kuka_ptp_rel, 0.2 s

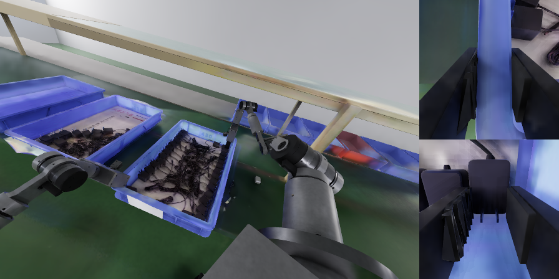R joints 135 -34 -53 -45 27 108 -63, 598 -731 51, 0 0 -100, 52 -85 0, 29. L joints 3 103 -48 -50 -36 67 -10, 659 -107 74, 28 -49 -83, -86 -51 1, 22. Base. Head -44 41. Camera 200 -35 622, 51 -63 -58, -66 -72 21

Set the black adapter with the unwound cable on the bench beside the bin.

R: PTP_REL {A1 -0.78, A2 -0.29, A3 0.73, A4 -0.08, A5 0.20, A6 -0.26, A7 0.35}
R: GRIP(20.9)
L: GRIP(16.2)
